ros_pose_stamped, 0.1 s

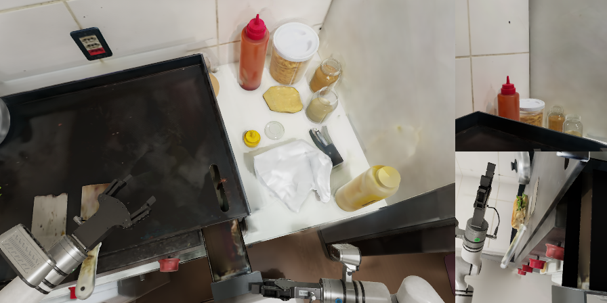R 167 -9 158, 33 94 -10, 16 -16 -97, 34. L 414 179 299, 53 -83 -15, -84 -54 0, 62. Camera 233 45 893, 34 -10 -94, -27 -96 0
right_pose: {position: {x: 0.1665, y: -0.0087, z: 0.1584}, orientation: {x: -0.740, y: 0.049, z: -0.179, w: 0.647}}
right_gripper: {position: 0.0339}
left_pose: {position: {x: 0.4137, y: 0.1788, z: 0.2994}, orientation: {x: 0.667, y: -0.364, z: 0.571, w: 0.312}}
left_gripper: {position: 0.0620}

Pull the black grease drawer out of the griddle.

right_pose: {position: {x: 0.1632, y: -0.0184, z: 0.1594}, orientation: {x: -0.739, y: 0.049, z: -0.178, w: 0.647}}
right_gripper: {position: 0.0346}
left_pose: {position: {x: 0.4137, y: 0.1788, z: 0.2995}, orientation: {x: 0.667, y: -0.364, z: 0.571, w: 0.312}}
left_gripper: {position: 0.0618}
